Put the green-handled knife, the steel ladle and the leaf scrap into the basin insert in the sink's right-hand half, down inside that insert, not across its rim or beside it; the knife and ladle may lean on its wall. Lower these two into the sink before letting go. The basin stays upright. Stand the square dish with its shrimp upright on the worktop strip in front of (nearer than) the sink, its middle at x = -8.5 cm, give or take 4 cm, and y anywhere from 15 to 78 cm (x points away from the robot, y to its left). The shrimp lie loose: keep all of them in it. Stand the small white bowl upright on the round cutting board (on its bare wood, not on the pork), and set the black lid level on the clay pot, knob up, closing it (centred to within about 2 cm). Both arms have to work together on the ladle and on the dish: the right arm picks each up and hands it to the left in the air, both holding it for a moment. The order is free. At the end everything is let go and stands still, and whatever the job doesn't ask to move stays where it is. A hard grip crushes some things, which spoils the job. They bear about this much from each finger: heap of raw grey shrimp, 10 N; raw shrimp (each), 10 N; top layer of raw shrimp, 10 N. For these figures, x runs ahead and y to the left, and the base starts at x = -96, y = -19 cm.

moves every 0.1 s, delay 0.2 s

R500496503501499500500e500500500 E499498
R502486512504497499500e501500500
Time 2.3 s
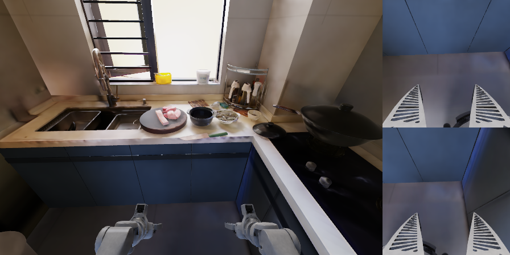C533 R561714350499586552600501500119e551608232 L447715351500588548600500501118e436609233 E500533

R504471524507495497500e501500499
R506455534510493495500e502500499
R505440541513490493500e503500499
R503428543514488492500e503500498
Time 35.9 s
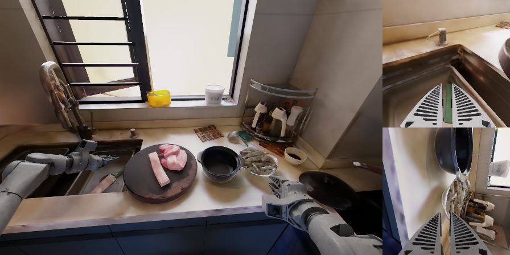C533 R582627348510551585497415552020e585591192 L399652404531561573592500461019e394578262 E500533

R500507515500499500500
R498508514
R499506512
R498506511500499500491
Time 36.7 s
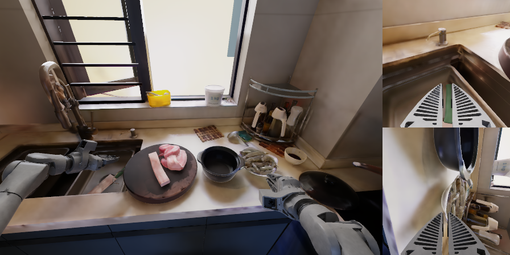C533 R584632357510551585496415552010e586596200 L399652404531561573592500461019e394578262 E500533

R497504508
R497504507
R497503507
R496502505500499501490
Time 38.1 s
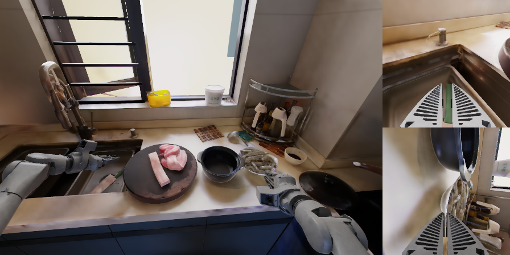C533 R584634361508549587496413549005e586598202 L399652404531561573592500461019e394578262 E500533

R511495503504501500496
R514495503
R514492504502500500496
R513489505
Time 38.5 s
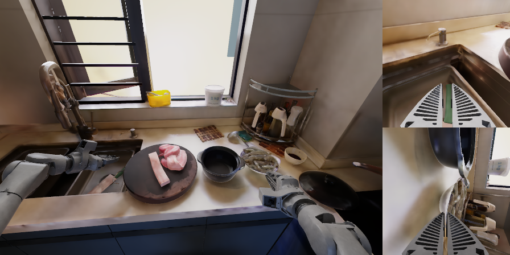C533 R587633362508546589497411546005e586597201 L399652404531561573592500461019e394578262 E500533

R509485504503500499496
R506483503
R503481502
R502480502
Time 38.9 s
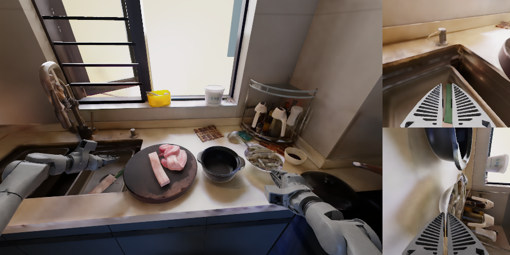C533 R591630363508544589497411545005e588596201 L399652404531561573592500461019e394578262 E500533

R502480501
R503479501
R503479502
R503480502
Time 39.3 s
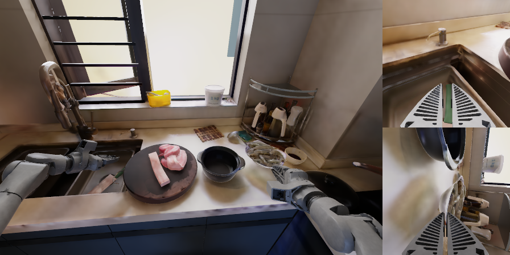C533 R591624363508544589497411545005e589596202 L399652404531561573592500461019e394578262 E500533

R503479502
R503479503
R503480503
R503479503503500500496
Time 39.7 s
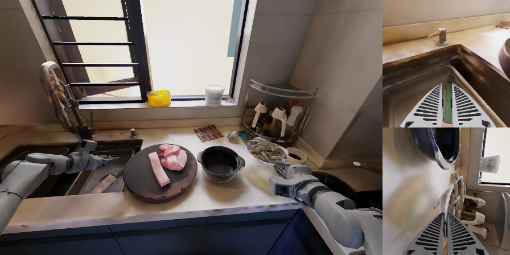C533 R591619363508545589497411545005e591596202 L399652404531561573592500461019e394578262 E500533

R503484503503500500496
R502490502
R500494501
R501494501
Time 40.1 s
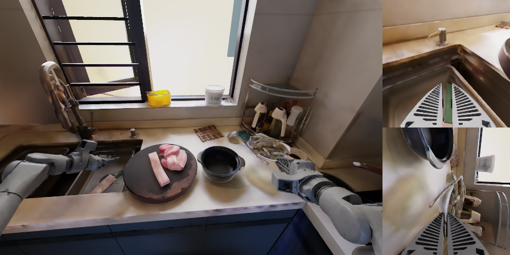C533 R592615363508544590497410544005e591596203 L399652404531561573592500461019e394578262 E500533

R501495501
R501495501
R501495501
R502497501
R502498501
hold
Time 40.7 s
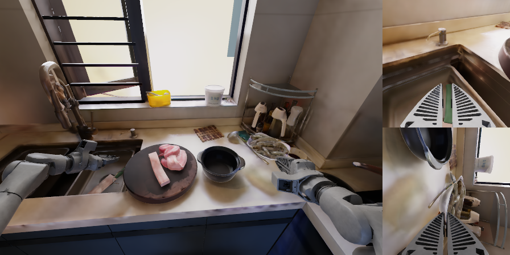C533 R591613363508543590497410543005e592596203 L399652404531561573592500461019e394578262 E500533

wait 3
R494499499500499500496
R488498497500497500496
R483498496500496500496
R481500496500496500496
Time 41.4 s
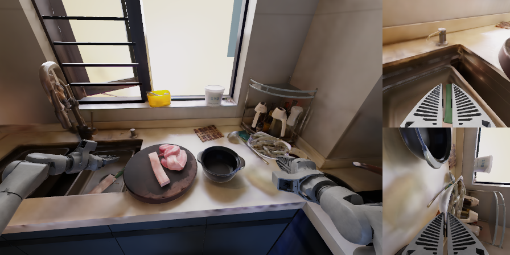C533 R591612363507542590496409542005e592596203 L399652404531561573592500461019e394578262 E500533

R481499496500496500496
R480499496499495500496
R481499496500495500496
R483501496499496501496
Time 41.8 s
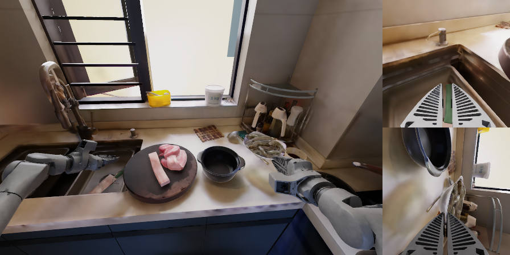C533 R585611362503542591493409542005e592595201 L399652404531561573592500461019e394578262 E500533

R483501496499496501496
R481500495499495501496
R480501495499495501496
R482499496500496500496
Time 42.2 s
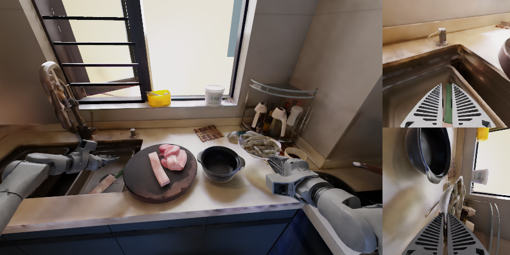C533 R579611361498542591491410542005e593594200 L399652404531561573592500461019e394578262 E500533

R482498496500496500496
R480499495500495500496
R480500495500495500496
R482501495499496501496
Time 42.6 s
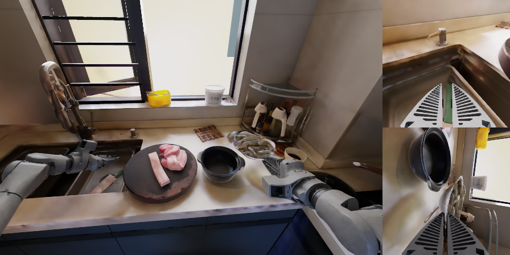C533 R574609360494541591488409540005e594593199 L399652404531561573592500461019e394578262 E500533

R482501495499496501496
R481501495499496501496
R479502494499495501496
R480502495500495501496
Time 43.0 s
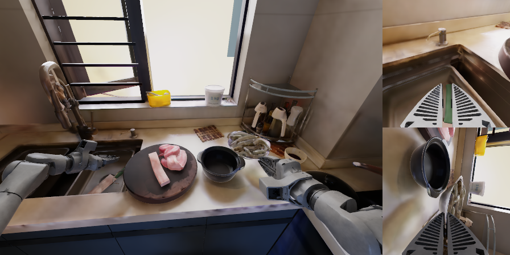C533 R569608358490541591486409540005e595592199 L399652404531561573592500461019e394578262 E500533

R480502495500495501496
R480502494499495500496
R479501494499495500496
R481501495499496501496
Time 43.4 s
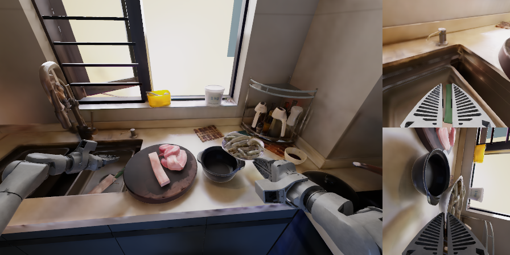C533 R563608357485541590483409538005e596591198 L399652404531561573592500461019e394578262 E500533

R483502495499496501496
R482502495499496500496
R480502494499495500496
R480502495500495500496
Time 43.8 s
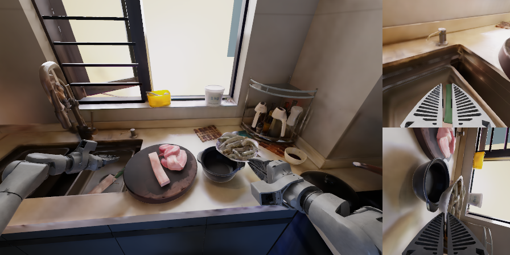C533 R557608356481541589482409538005e596591198 L399652404531561573592500461019e394578262 E500533

R481501495500496501496
R480502495499496501496
R481501495499495500496
R483500496500496500496
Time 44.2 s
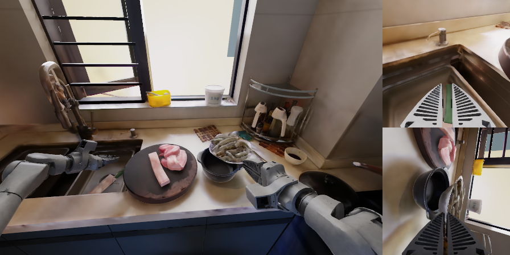C533 R551608354476541588480409537005e597590198 L399652404531561573592500461019e394578262 E500533

R483500496500496501496
R482500496500496501496
R481499496500495500496
R480499495500495500496
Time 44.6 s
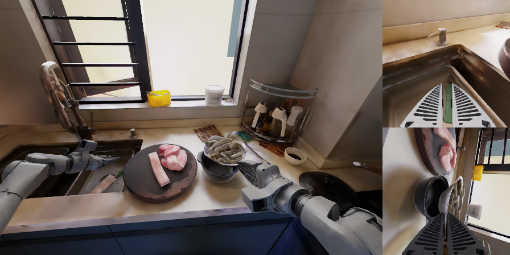C533 R546609353472541587477409536005e598590199 L399652404531561573592500461019e394578262 E500533

R480500495500495500496
R480500495500495501496
R481499496500496501496
R483500496500496501496
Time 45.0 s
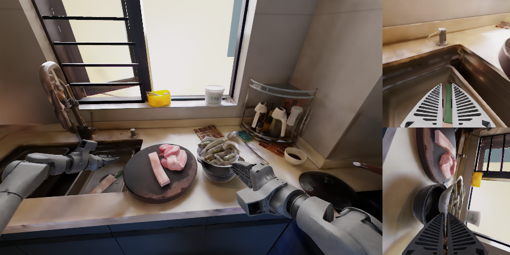C533 R540608352468541585475409534005e599590200 L399652404531561573592500461019e394578262 E500533

R484500496500496500496
R483500496500496500496
R481500495499496500496
R482500495499495500496
